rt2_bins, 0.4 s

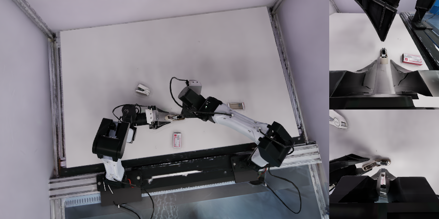R 259 -25 83, 33 22 -92, -6 -96 -26, 11. L 252 56 47, 0 -100 -10, -100 -1 2, 37. Camera 61 96 1163, 20 -3 -98, -14 -99 0

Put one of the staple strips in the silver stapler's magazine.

0 130 128 118 128 128 127 245 128 128 128 128 128 128 152
